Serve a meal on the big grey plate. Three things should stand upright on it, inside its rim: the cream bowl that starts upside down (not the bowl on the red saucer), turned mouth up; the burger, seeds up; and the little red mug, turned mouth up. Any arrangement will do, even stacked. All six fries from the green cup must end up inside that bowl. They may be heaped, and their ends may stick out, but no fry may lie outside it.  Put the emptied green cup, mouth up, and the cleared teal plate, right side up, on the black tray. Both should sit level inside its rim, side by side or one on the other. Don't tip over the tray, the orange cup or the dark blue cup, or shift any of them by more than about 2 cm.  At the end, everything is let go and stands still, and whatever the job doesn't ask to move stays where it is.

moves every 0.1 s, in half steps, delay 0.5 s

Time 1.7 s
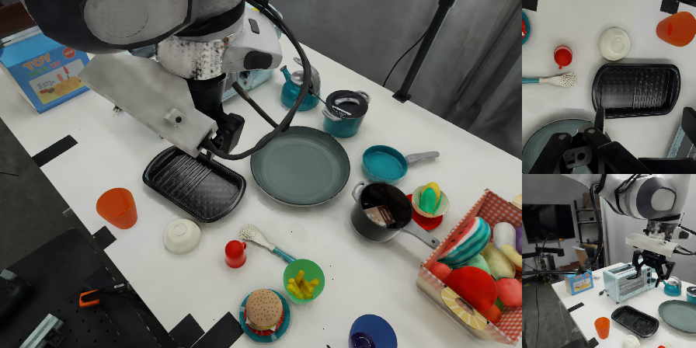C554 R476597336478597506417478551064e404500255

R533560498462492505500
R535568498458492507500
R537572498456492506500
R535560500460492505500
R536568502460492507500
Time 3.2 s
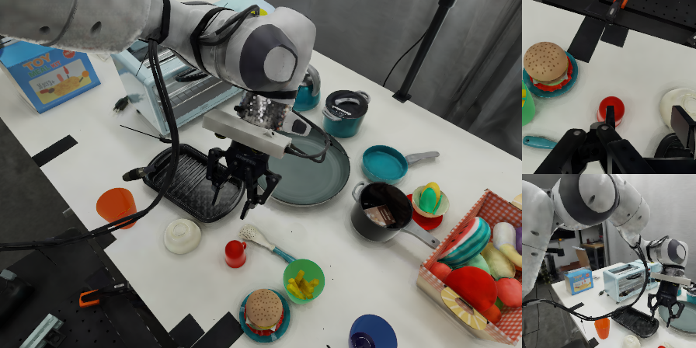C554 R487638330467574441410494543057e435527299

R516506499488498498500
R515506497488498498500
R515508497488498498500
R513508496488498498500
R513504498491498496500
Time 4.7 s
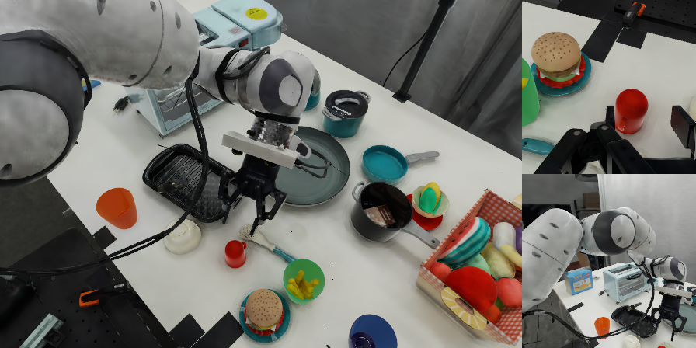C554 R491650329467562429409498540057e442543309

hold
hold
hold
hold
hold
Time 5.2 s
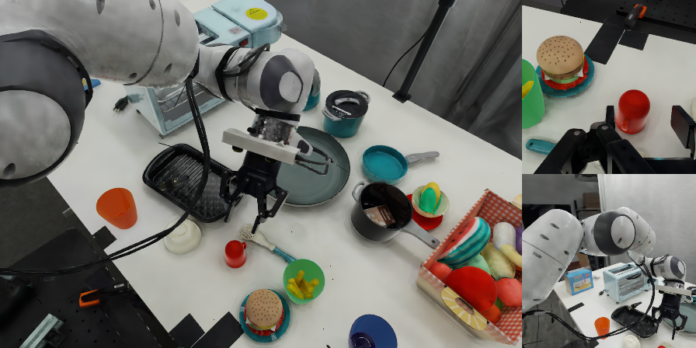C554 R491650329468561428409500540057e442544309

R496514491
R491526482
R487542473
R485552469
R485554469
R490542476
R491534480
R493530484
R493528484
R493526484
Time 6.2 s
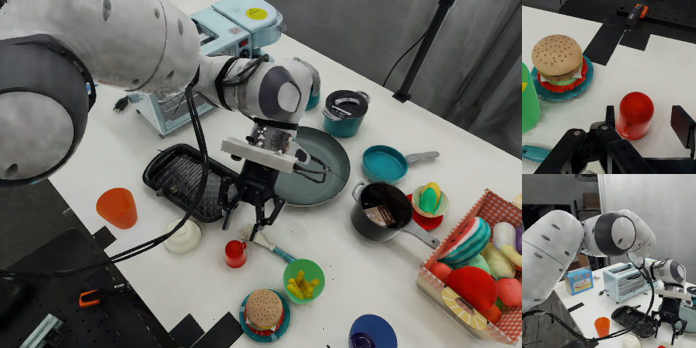C554 R490654326468560427409500541057e442544309

R494522487
R494522487
R494524487
R494524487
R496520489
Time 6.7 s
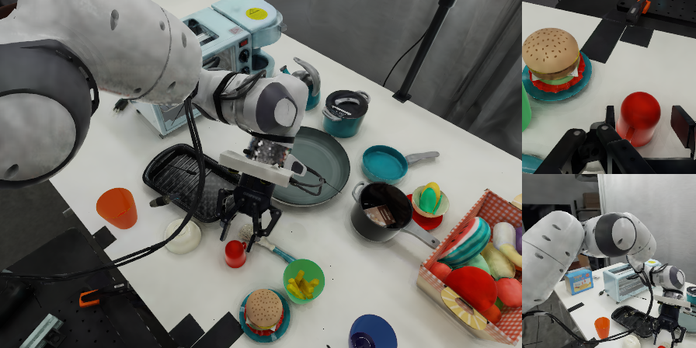C554 R488659322467560427409500540057e442545310

R497516491
R499512494
R499512496
R499512496
R499508496
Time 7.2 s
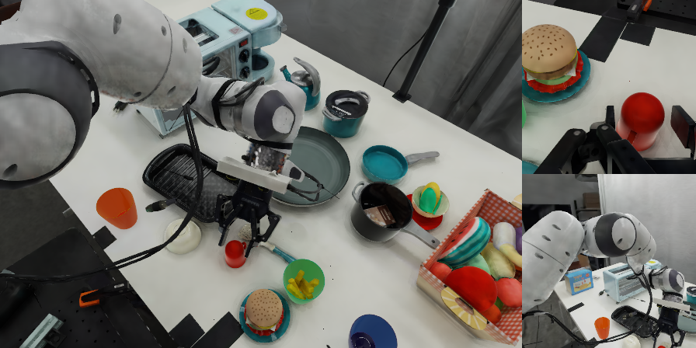C554 R487662321468560427409500540057e442545309

R499502496502500498460
R498496498502500500460
R498494500502500500460
R498492502502500500460
R496494501502500500460
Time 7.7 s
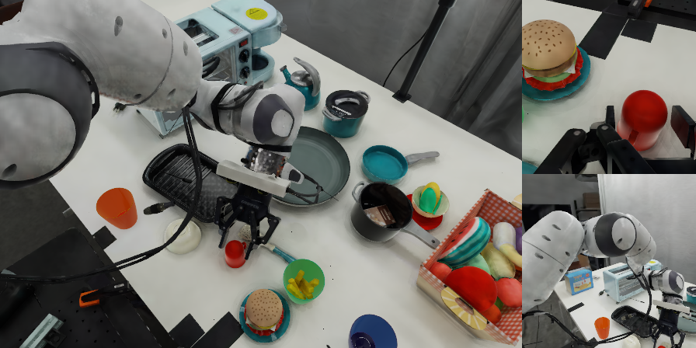C554 R488664321468561427408500540057e442545309

R496496501502500500460
R496498501500500500460
hold
hold
hold
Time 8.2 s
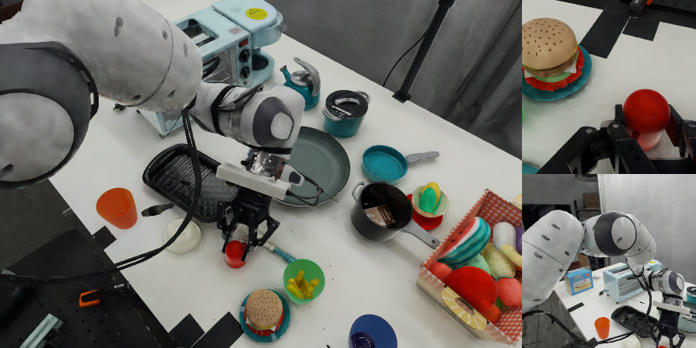C554 R488663320469561428408501540041e442544309

hold
hold
hold
hold
hold
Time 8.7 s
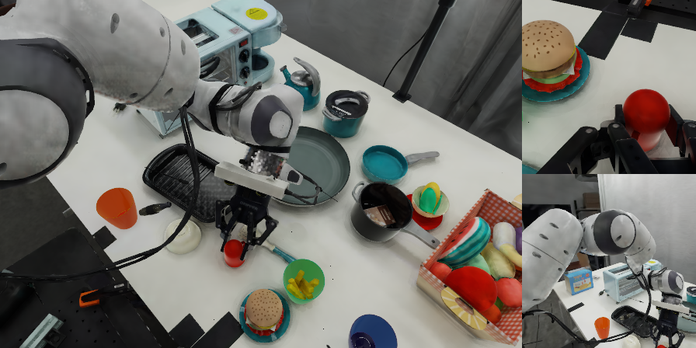C554 R487663320469562428408500540041e442543309

R502482500
R502462500
R502434502
R501408504500504498490
R509414520504514487490
R518430534509522473490
R523456543510530465490
R524480549513534462490
R525496553513536460490
R524504557515536460490
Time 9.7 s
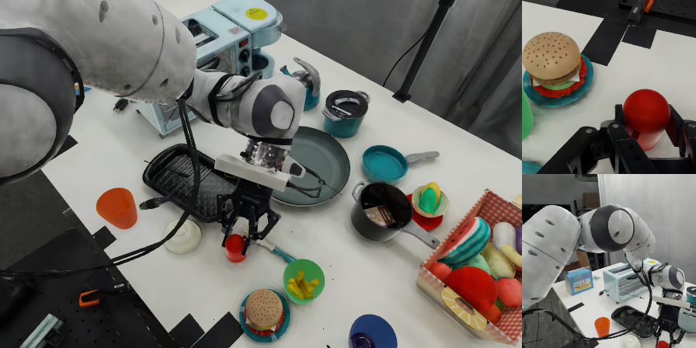C554 R489657321469563428409502541041e441540307

R524504559515536460490
R524502561515536460490
R524500561516536458490
R524500561516536458490
R524498559516536458490
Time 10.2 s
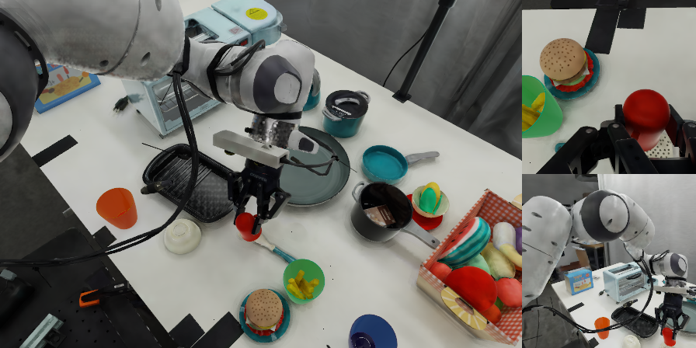C554 R495649329475574437420520556041e439534304

R524498557515538460490
R524498557515538460490
R524498557515536460490
R524500557515536460490
R527498556516534458490
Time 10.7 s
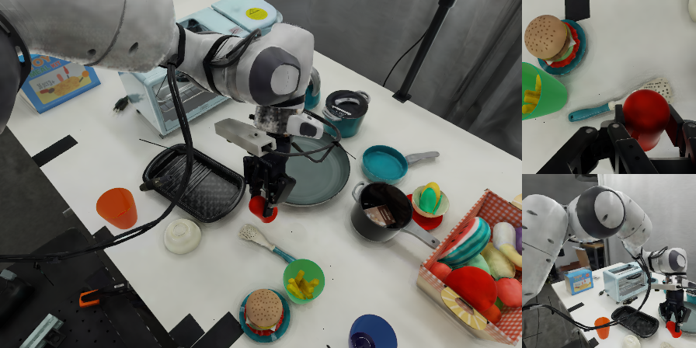C554 R503651342487586450444535575041e436532304

R527498556516534458490
R531498552514534458490
R534498551512534457490
R538500549510532455490
R542506550510532455490
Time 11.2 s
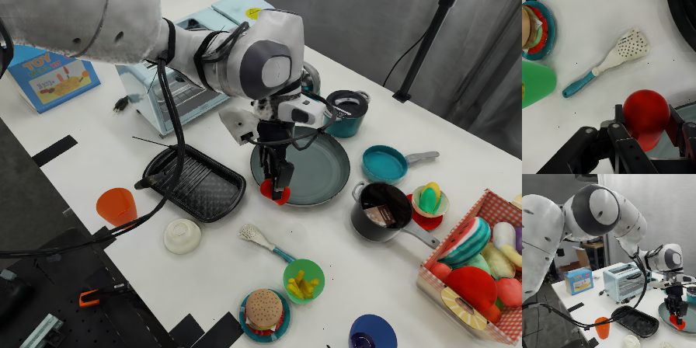C554 R509651353501592460473539588041e433532306

R543512552508532453490
R544518551508532453490
R547520553507532452490
R549522556507530452490
R553522558507530450490
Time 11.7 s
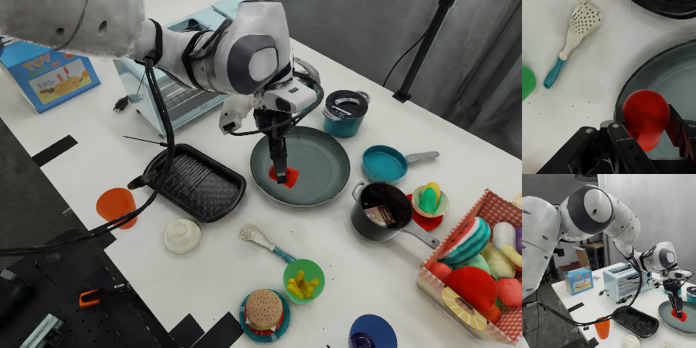C554 R515650363517593467503533594041e428532309

R553528558507530450490
R551534558507530448490
R541526546503518462490
R537528543502514466490
R536524539502512468490
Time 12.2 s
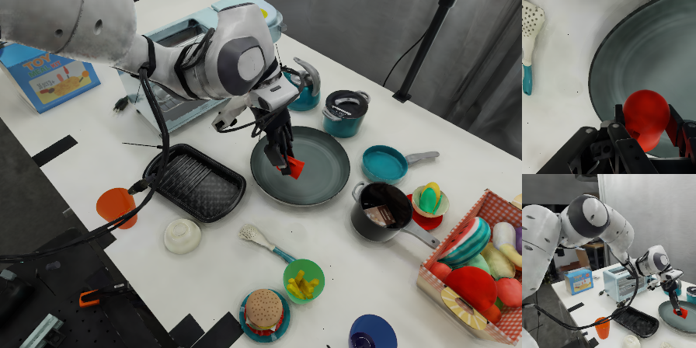C554 R520653371534588468532521592041e424538316

R536520537501512470490
R532518536501508472490
R527510533500504480490
R521506528497500483490
R518504526496498487490
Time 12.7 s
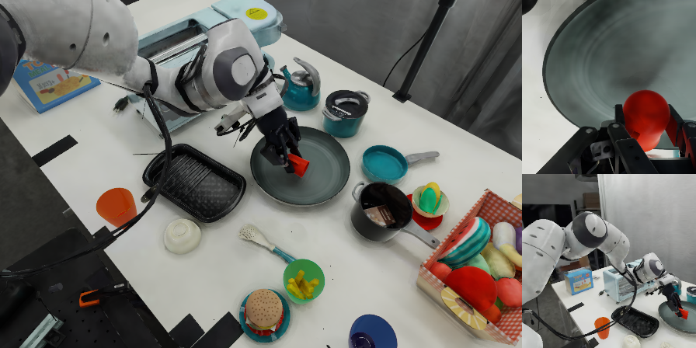C554 R523659376545582466550509586041e421547322

R515506521496496489490
R513508521496496491490
R513510521497496491490
R513506521497496491490
R511504520497494493490
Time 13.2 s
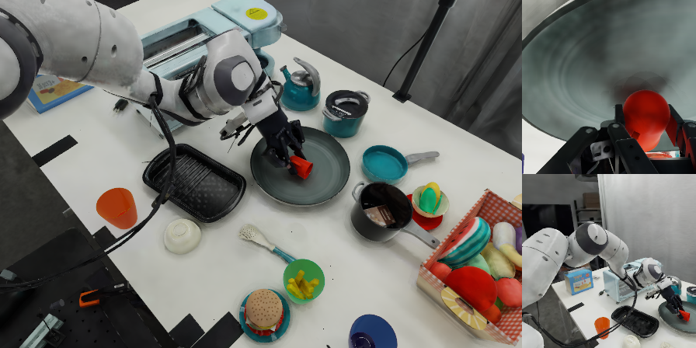C554 R526664378551578464557501582041e420554326

R509504520497494493490
R509504520497494493490
R509504520497494493490
R509504520497494493514
R507504518497494495513
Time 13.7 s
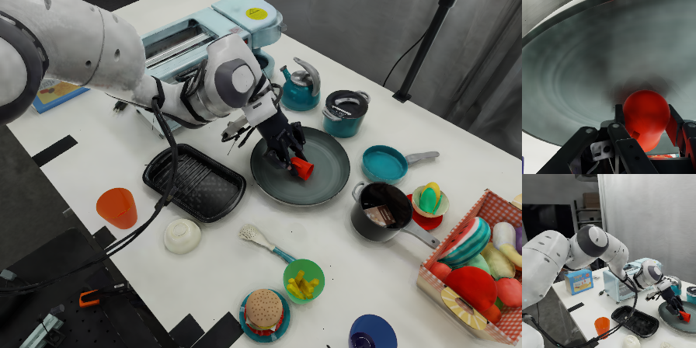C554 R527665378552577463558500582041e420557327

R504504513496496497513
R503500509498498498506
R503496507
R502492502
R498494502
R496496497
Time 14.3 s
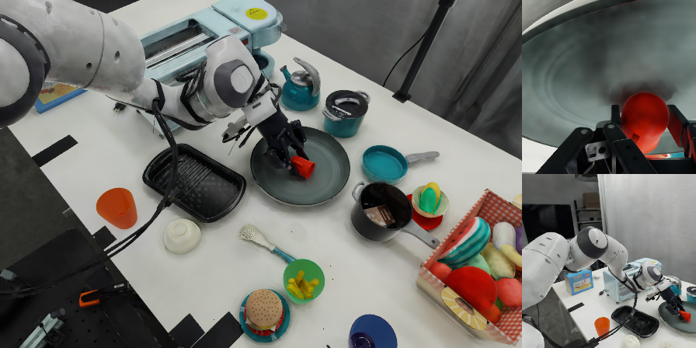C554 R528667380554576464556500583054e420559327

R494500497
R494500497
R494500497
R497500495
R497500495
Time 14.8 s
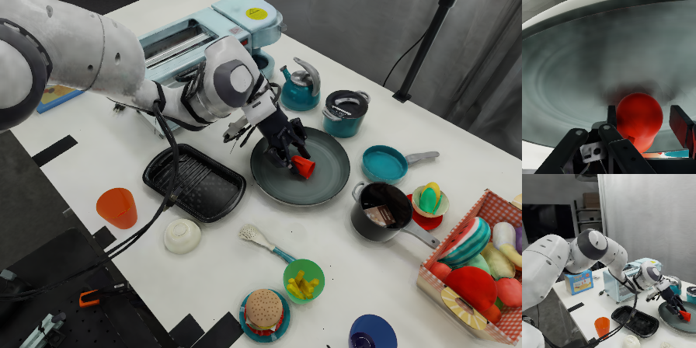C554 R529666381556575464555499583054e419560328

R497500495
R497500495
R497500495
R497500495
R496498497
R498498498
hold
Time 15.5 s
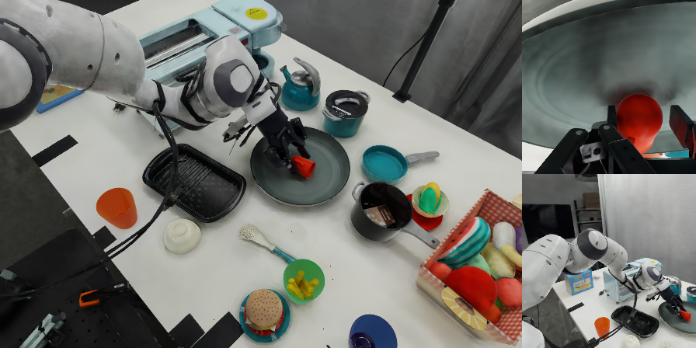C554 R528666381555575464555499583054e419560328

R498498500506500511500
R498498500513500521500
R498496498521500532500
R500494500529500542500
R500490502534500547500
R501488504538500547500
R499486508538498547500
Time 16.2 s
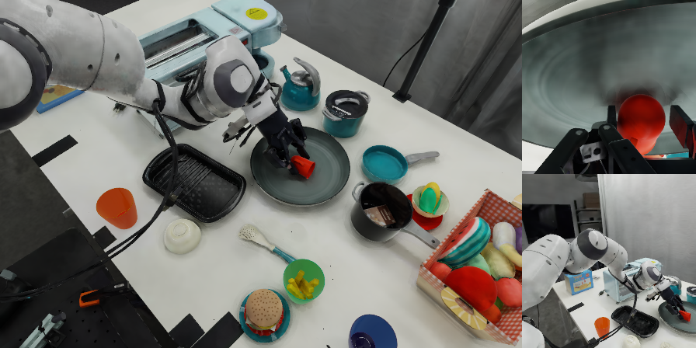C554 R528666381554576464555500583054e420560327

R496490509539498546500
R494492509539498546500
R495494507537500545500
R497492506535500545500
R499490506532500546500
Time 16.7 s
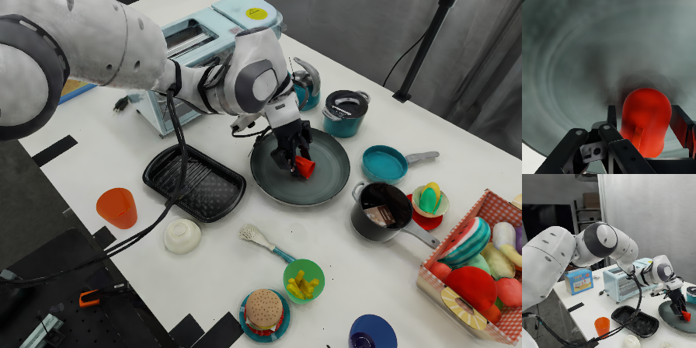C554 R528666379529593477556503583054e431553320

R503490507532502546500
R507490507532502546500
R511496508533502544500
R515504509533502544500
R519512509533504544500
